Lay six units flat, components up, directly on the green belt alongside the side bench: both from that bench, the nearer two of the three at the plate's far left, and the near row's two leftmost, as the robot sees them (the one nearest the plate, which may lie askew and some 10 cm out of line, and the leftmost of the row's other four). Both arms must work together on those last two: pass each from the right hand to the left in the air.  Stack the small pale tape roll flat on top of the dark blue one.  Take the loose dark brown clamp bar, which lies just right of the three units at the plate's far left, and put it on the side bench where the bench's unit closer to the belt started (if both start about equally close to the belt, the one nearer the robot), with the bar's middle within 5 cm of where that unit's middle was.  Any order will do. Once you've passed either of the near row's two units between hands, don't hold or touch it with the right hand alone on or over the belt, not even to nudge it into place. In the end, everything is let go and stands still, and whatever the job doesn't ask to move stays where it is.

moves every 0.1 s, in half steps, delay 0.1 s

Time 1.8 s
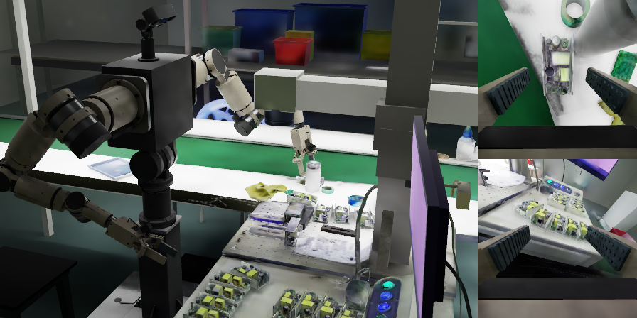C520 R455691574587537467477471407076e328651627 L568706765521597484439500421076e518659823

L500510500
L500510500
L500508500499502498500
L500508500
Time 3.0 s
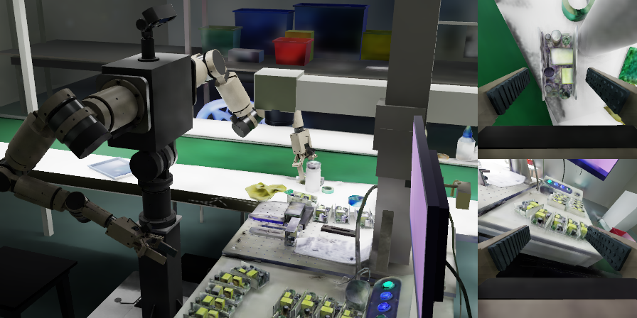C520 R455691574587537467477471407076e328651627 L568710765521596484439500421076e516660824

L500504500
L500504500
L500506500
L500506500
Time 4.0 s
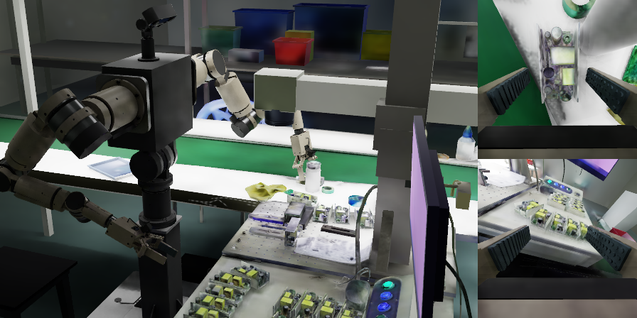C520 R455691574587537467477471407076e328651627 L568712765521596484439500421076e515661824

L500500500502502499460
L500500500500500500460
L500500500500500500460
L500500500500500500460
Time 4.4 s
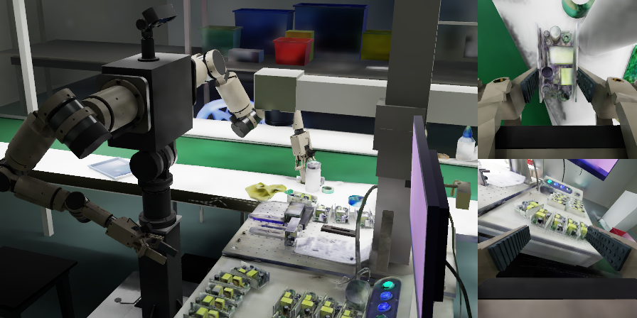C520 R455691574587537467477471407076e328651627 L568712765521596484438501421049e515661824

L500500500500500500460
hold
L500486500
L500472500
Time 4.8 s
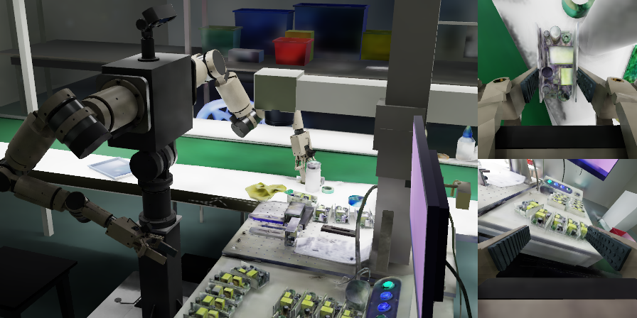C520 R455691574587537467477471407076e328651627 L568711765521596484438501421049e516660824

L502448499
L502430499
L513416517500492500490
L520406537500484500490
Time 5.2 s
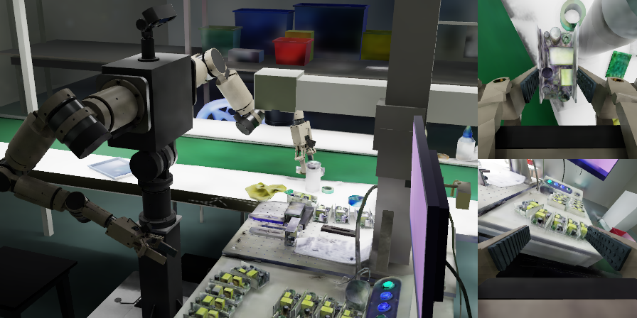C520 R455691574587537467477471407076e328651627 L568699766521597485439500421049e520656823

L515444524499490498490
L506484504
hold
hold
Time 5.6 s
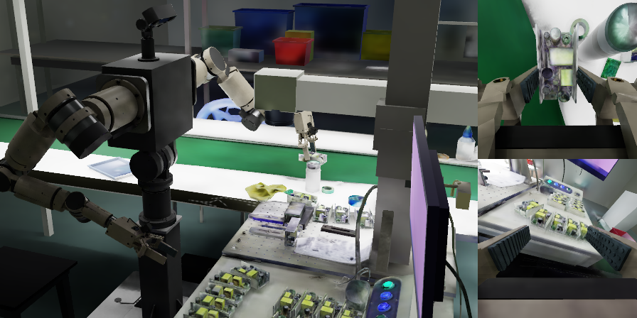C520 R455691574587537467477471407076e328651627 L570690770522596486444501417049e523651823

hold
L507506506e500498504
L520518527501498504490e497496516
L537534555503494508490e496492529
L553544581502490506490e492488543
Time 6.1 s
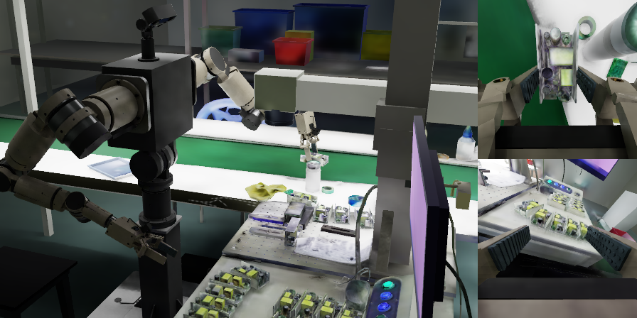C520 R455691574587537467477471407076e328651627 L574693774520597486445500417049e523650826

L562550605502488506490e489484551
L566552627500486504490e486480554
L568546643499484503490e484478555
L560538653499482498490e485474552
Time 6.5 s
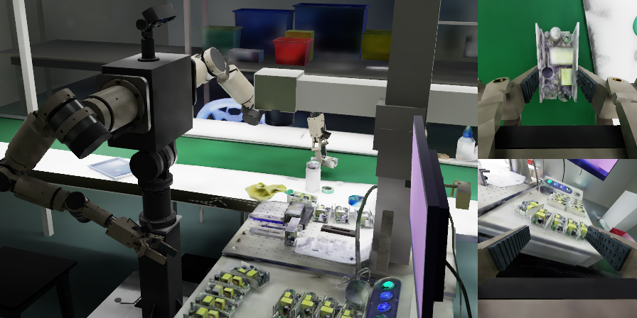C520 R455691574587537467477471407076e328651627 L587703798518598488452498412049e521647836

L553526651500482496490e484476549
L541518636500484496490e487478539
L529508607500488494490e488484530
L513504565500492496490e490492519
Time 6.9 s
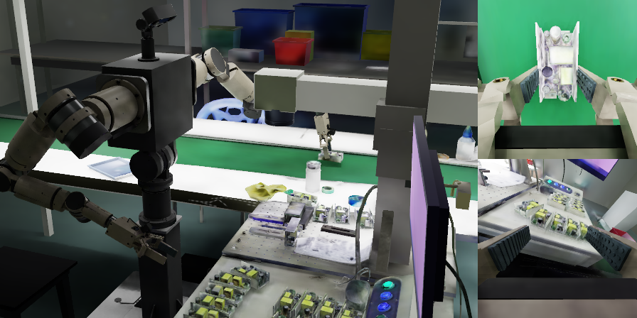C520 R455691574587537467477471407076e328651627 L598708827523597490463499407049e518642845

L505502524e496496508
L500500504
L500500500
hold
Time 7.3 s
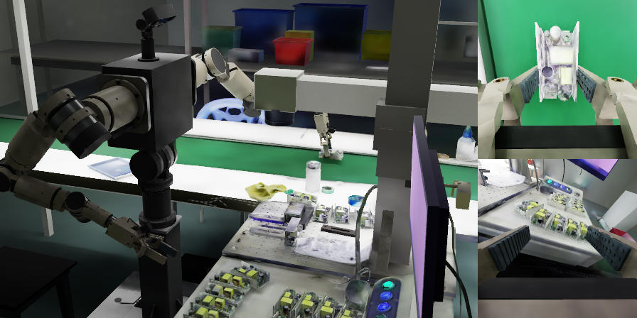C520 R455691574587537467477471407076e328651627 L599709833524597491466500406049e517641847

hold
L500504500
L500506500
L500508500
L500508500
L498506501
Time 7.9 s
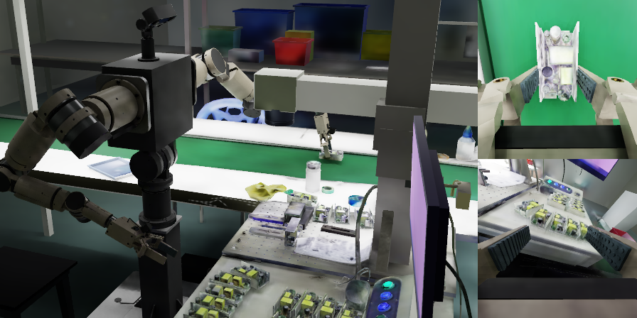C520 R455691574587537467477471407076e328651627 L599710833524597491466500406049e517641847

L498504501
L500504500
L500504500
L500506500
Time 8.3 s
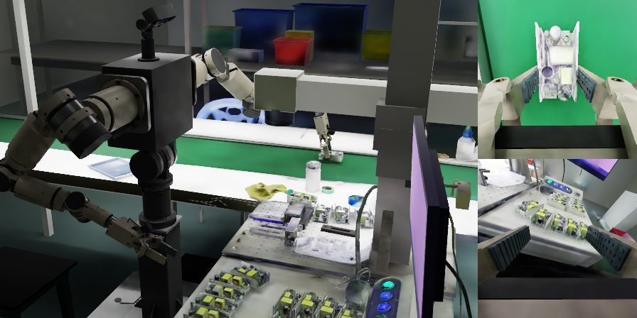C520 R455691574587537467477471407076e328651627 L599711833524597491466500406049e517642847

L500506500
L500504500
L500504500
L500506500
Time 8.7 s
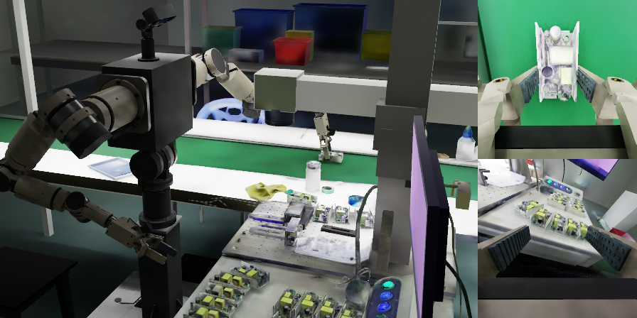C520 R455691574587537467477471407076e328651627 L599712833524597491466500406049e517642847

L500506500
L500506500
L500504500
hold
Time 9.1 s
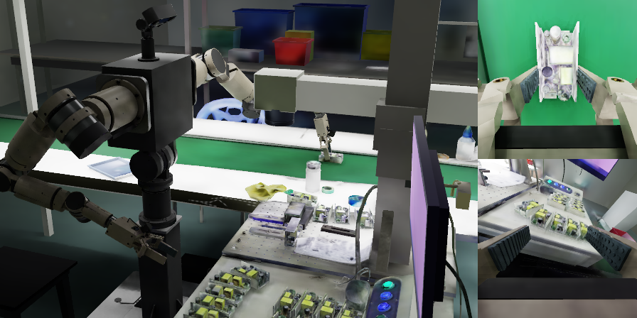C520 R455691574587537467477471407076e328651627 L599713833524597491466500406049e517642846

hold
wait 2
L500500500502500499524
L500500500502500499524
L500486500500500500521
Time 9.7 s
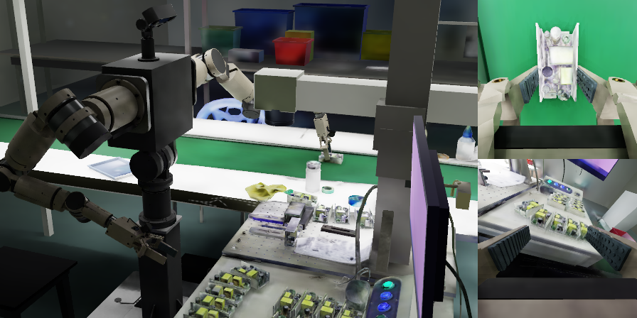C520 R455691574587537467477471407076e328651627 L599713833525597492466501406058e517642846

L498474501500500500506
L500450500
L502430499
L512414481497508499500
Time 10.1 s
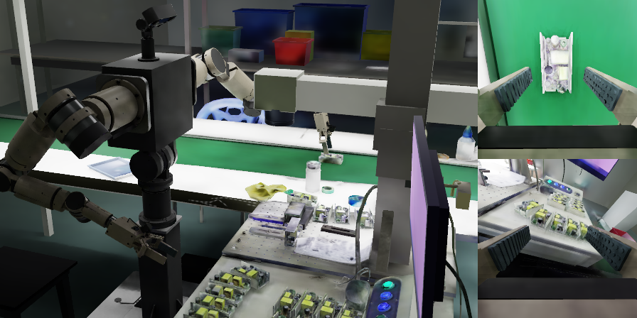C520 R455691574587537467477471407076e328651627 L599705833524597491465500406072e518639847

L519406459495514498500
L528416437493524494500
L535430421491532493500
L535434417491532493500
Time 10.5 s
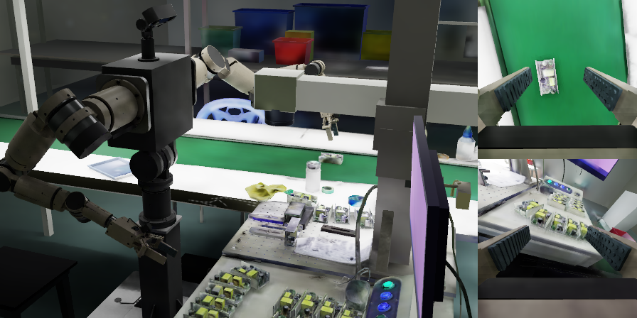C520 R455691574587537467477471407076e328651627 L603687822524596483452497412072e524630844

L534434417491532493500
L534434417490532495500
L534432417490532495500
L521460452494518496500
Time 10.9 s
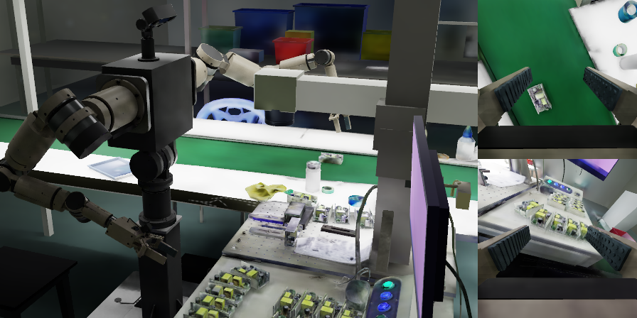C520 R455691574587537467477471407076e328651627 L610674805522593470432493427072e532621835

L506488487
hold
hold
L500510477502506499500e503508490
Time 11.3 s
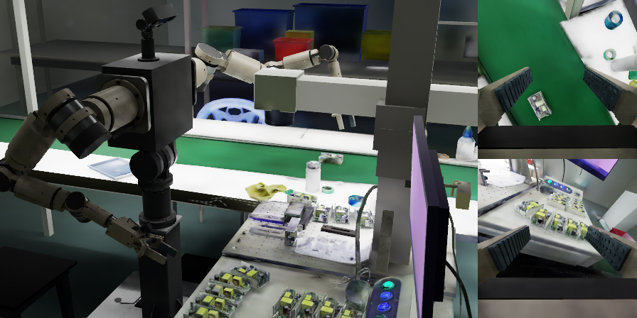C520 R455691574587537467477471407076e328651627 L612671801522592467428493431072e534617831

L494538408499522498500e508526463
L478568323496544495500e513548431
L450586254491560493500e511562402
L413590210485568493500e501570382
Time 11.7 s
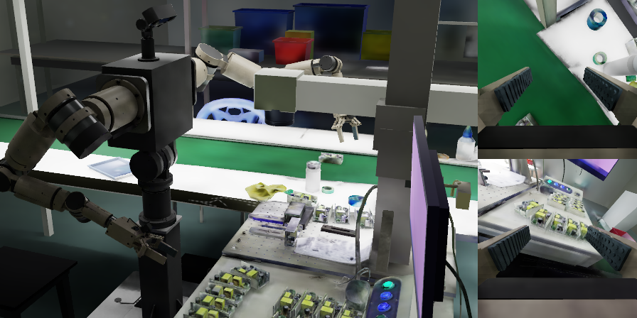C520 R455691574587537467477471407076e328651627 L607683766515590459411494456072e535625817

L374578193479572490500e489570372
L347554205475568490500e475564375
L340528244474558493500e468552388
L361506306476544494500e470536413
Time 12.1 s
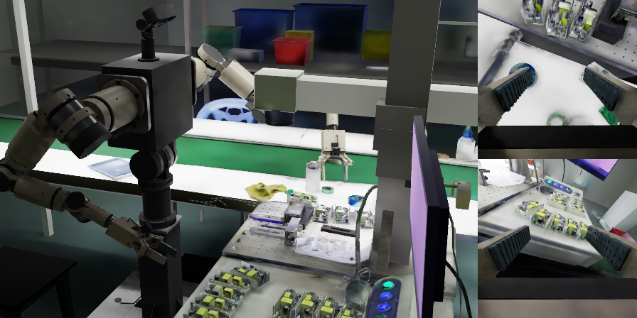C520 R455691574587537467477471407076e328651627 L581695710498582442400497500072e533637796

L409498386486526497500e479520450
L463500458496510500500e492506479
L493500492
hold
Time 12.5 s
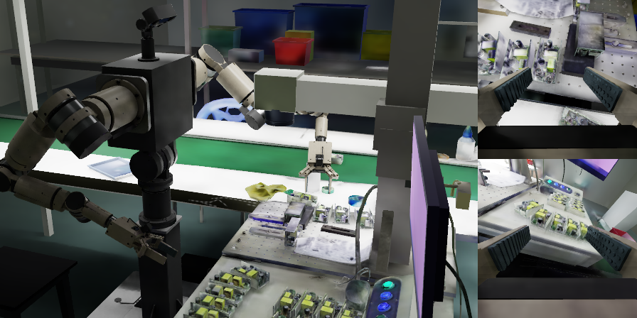C520 R455691574587537467477471407076e328651627 L566695689489577437401500516072e529641785

hold
hold
L500506500500500500466
L500510500500498500466
L500512500500498500475
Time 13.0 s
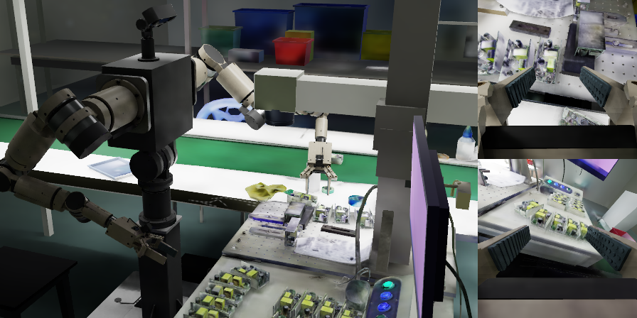C520 R455691574587537467477471407076e328651627 L566696689490577436401500516054e529641785

L500512500500500500493
L498510501
L498508501
L500508500
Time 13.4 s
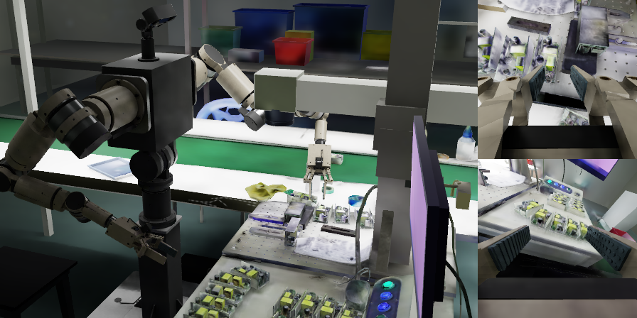C520 R455691574587537467477471407076e328651627 L566698689490576436401500516038e529642785

L500508500
L500506500
L500506500500498500500
L500504500
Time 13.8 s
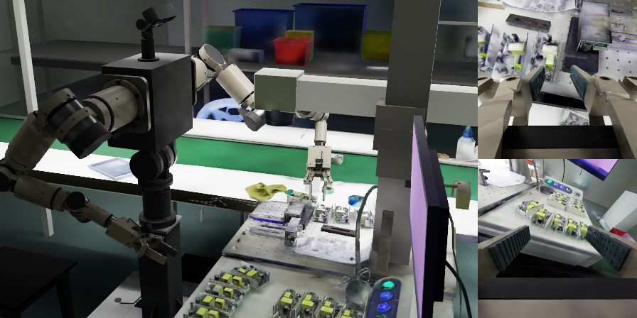C520 R455691574587537467477471407076e328651627 L566699689490577436401500515038e528643785

L500506500
L500506500
L500504500
L500504500
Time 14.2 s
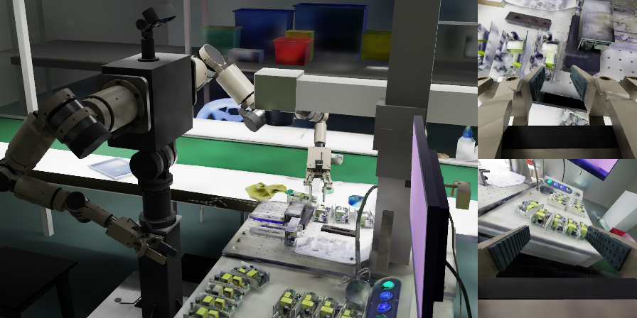C520 R455691574587537467477471407076e328651627 L566700689490577436401500515038e528643785

L500504500
L500506500
L500506500
L498504501
